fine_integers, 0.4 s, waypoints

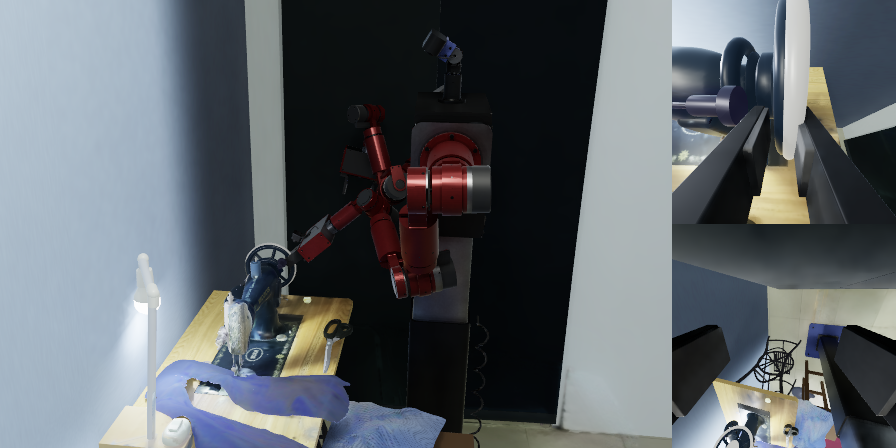R 287 -430 214, 22 -1 -97, -97 -4 -22, 78. L 414 73 174, 75 1 -66, 1 -100 0, 16. Camera 42 1831 932, 13 -93 -34, -99 -14 0
28662,-42963,21418,-21514,20700,-2561,7795,41403,7279,17357,-28592,-60,-12877,1611

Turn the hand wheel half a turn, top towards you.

28662,-42964,21418,-21514,20701,-2561,7795,40792,7277,15359,-28119,-83,-13900,1495
